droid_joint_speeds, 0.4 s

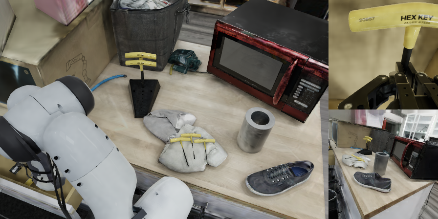R joints 71 46 -4 -120 -37 204 19, 160 642 -97, 2 57 -82, -100 5 1, 11. Camera -151 -93 854, 62 22 -76, 33 -94 -1

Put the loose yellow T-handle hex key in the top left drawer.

[-0.10, 0.22, 0.18, 0.38, 0.01, -0.21, -0.04, 1.00]
